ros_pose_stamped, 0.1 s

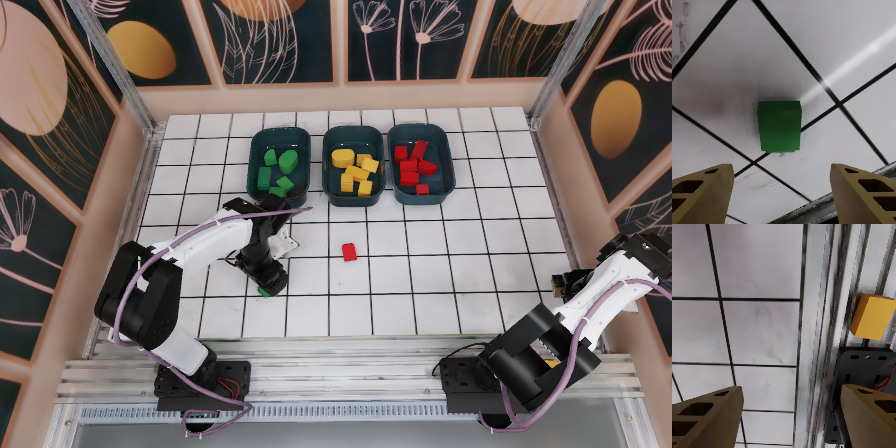R 100 -439 135, 3 1 -100, -100 -2 -3, 57. L 207 182 58, -9 4 -100, -66 -75 3, 56. Camera -162 -2 956, 50 2 -87, -1 -100 -2
right_pose: {position: {x: 0.1002, y: -0.4393, z: 0.1347}, orientation: {x: -0.715, y: 0.699, z: -0.006, w: 0.012}}
right_gripper: {position: 0.0567}
left_pose: {position: {x: 0.2070, y: 0.1825, z: 0.0583}, orientation: {x: -0.934, y: 0.354, z: 0.050, w: 0.004}}
left_gripper: {position: 0.0556}

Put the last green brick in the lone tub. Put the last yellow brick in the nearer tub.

right_pose: {position: {x: 0.0378, y: -0.4378, z: 0.1191}, orientation: {x: -0.683, y: 0.730, z: 0.004, w: 0.008}}
right_gripper: {position: 0.0569}
left_pose: {position: {x: 0.2066, y: 0.1837, z: 0.0586}, orientation: {x: -0.933, y: 0.357, z: 0.044, w: 0.004}}
left_gripper: {position: 0.0562}
